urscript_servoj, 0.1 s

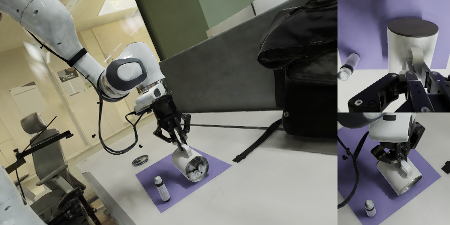R joints -17 18 3 -136 -16 153 102, 491 -133 112, -2 -13 -99, 98 -21 1, 15. Camera 174 -697 364, 48 85 -20, 76 -52 -38
servoj([-0.2946, 0.3107, 0.0571, -2.3714, -0.2800, 2.6677, 1.7824])
rq_move(212)

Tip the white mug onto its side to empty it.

servoj([-0.3316, 0.2603, 0.0847, -2.4111, -0.2328, 2.6542, 1.7092])
rq_move(255)
